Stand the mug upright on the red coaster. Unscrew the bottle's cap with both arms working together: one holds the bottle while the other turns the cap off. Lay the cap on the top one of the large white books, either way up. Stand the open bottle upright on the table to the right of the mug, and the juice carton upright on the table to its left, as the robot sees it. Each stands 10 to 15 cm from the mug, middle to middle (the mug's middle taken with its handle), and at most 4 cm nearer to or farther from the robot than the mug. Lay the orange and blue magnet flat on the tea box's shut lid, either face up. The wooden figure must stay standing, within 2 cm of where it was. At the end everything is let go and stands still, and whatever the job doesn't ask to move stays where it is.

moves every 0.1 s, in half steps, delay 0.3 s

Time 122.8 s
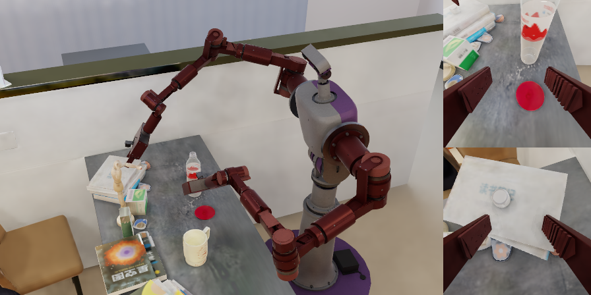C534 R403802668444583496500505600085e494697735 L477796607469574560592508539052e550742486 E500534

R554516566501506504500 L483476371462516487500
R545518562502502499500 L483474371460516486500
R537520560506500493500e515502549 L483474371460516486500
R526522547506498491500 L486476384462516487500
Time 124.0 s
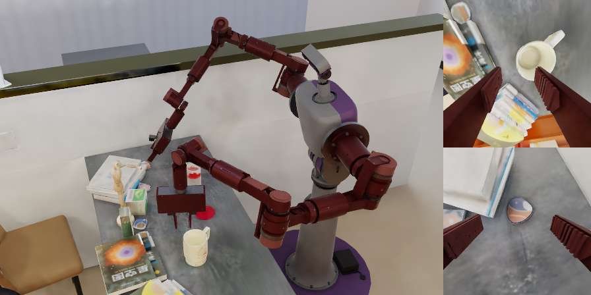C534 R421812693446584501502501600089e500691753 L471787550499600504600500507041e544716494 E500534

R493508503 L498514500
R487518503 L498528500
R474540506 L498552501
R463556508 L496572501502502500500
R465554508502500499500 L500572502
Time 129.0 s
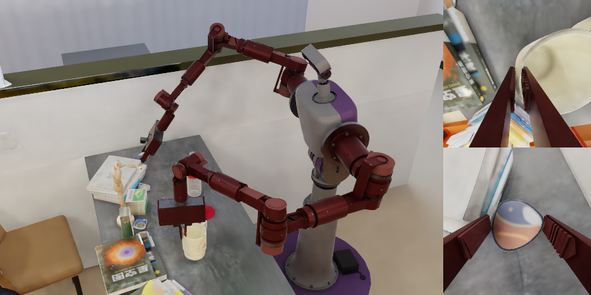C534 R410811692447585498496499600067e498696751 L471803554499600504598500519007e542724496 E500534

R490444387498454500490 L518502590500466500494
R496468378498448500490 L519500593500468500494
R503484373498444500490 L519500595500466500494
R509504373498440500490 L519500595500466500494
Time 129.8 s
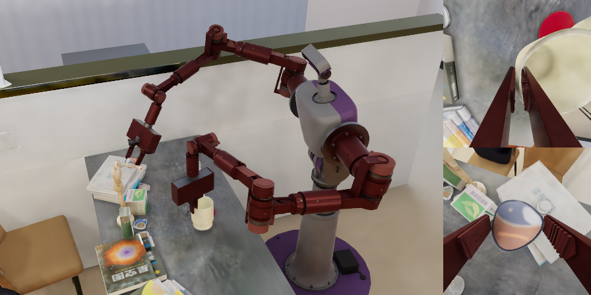C534 R409794645462584462427498568067e493706742 L478803591498600502575500566007e534721517 E500534

R524552407499436498490 L509506541500476500494
R518544441499452496490 L505514522500486500494
R512534466499466498490 L500520508500494500494
R506526483498482500490 L500520502
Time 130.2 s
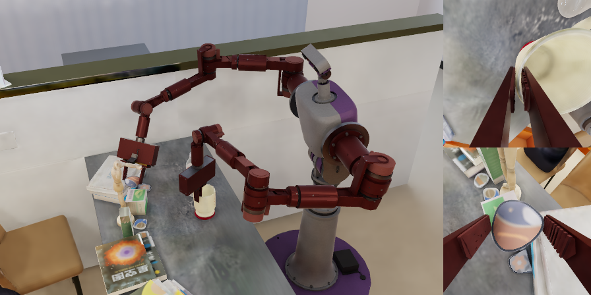C534 R412803624486585449403498523067e489722726 L481804605498600502559500581007e532722527 E500534

R502524492 L500516500
R500514498500500498514 L500508500500500500532
R500504500500502500514 L500500502500500500532
R500500498500500500506 L500500500500500500516
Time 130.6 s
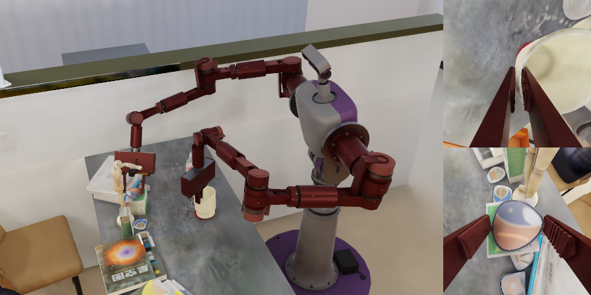C534 R414809619495584447400499508067e488730714 L481807605498600502557500582007e532723528 E500534

hold
hold
hold
hold
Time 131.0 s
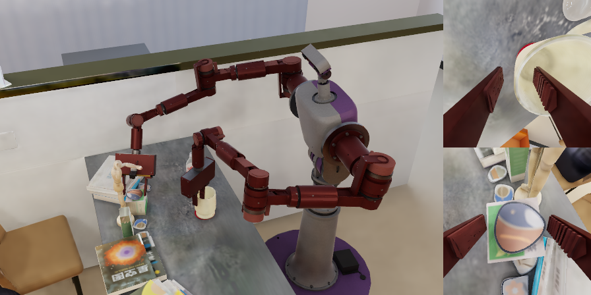C534 R414810619495585447400500508080e489731713 L481807605498600502556500583037e532723528 E500534

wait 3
R501496502 L500486500
R501492504 L500474500
R501486506 L499456498500498502500
R499480512 L497440497501496504500
R499472520 L474450490505486515500
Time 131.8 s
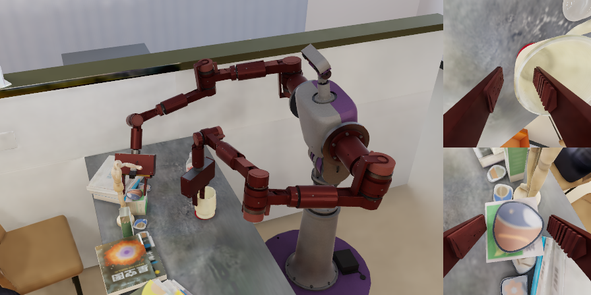C534 R415810619496584447400500507080e489730714 L481806606497600502556500583037e532722528 E500534

R500468527 L453468481507478524500
R500464535 L420478465507470532540
R503460540 L398482453508464537540
R502458544 L387486447509464539520
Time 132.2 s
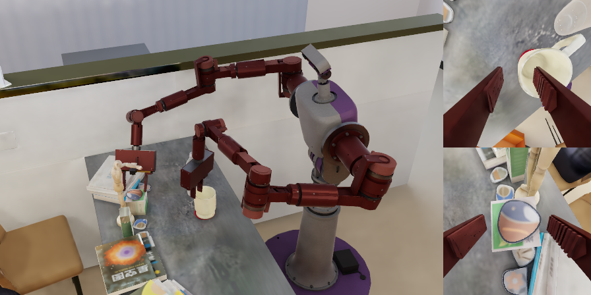C534 R415805622496584447400500507080e488728719 L476796604488599504548502588037e533717524 E500534

R500458543 L385486448509464539500
R499462537 L385484448508464537500
R501466531 L385482448508464537500e499524496
R502474525 L398484453508466537500e498528501
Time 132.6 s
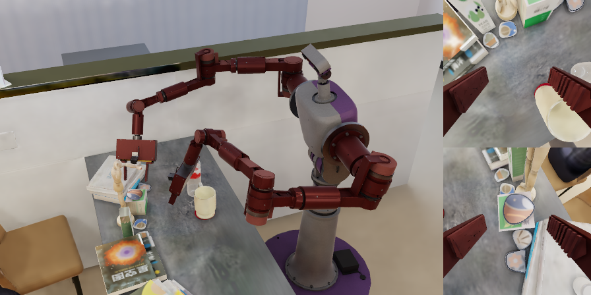C534 R416797631496584447400500507080e488723727 L453792593459591503520506598077e535716517 E500534

R501480521 L417488462507468532500
R499486514 L448488477503478521500
R500490510 L474494490503486515500
R501496504 L491498496503494507500
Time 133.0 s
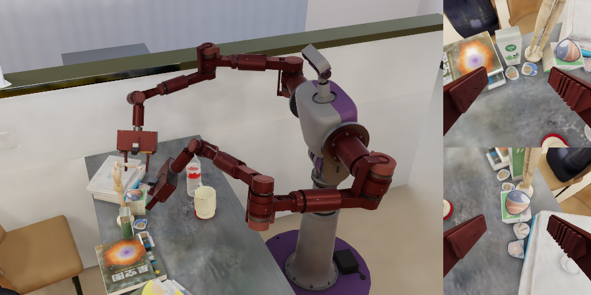C534 R416791636496584447400500507080e489720733 L431789583437578494492502600077e535719516 E500534

hold
hold
hold
hold
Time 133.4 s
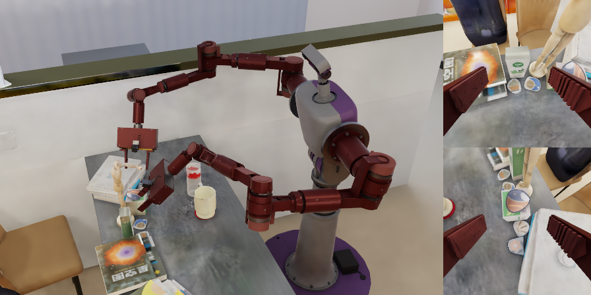C534 R416790637496584447400500507080e489719734 L428788582433574490486500599077e534721517 E500534

L490508500
L482518498500498500500
L460542495
L442562492498496500500
L442568492
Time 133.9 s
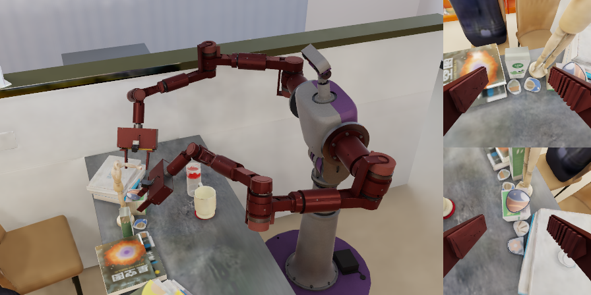C534 R416790637496584447400500507080e489719734 L426790581433573490485500599077e534723520 E500534

L448562496
L462544495
L476530498
L488514499500500500460
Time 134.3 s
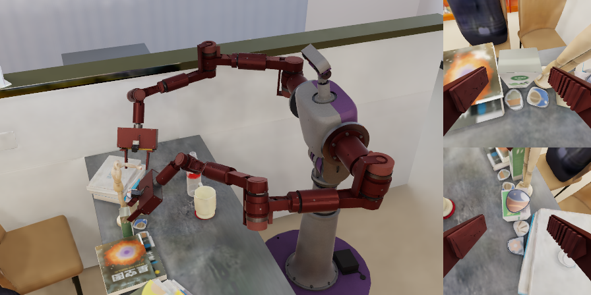C534 R416790637496584447400500507080e489719734 L414803579433573488484501599077e532730527 E500534

L498504501500500502460
L500500500500500500480
L500500500500500500487
L500500500502500500488
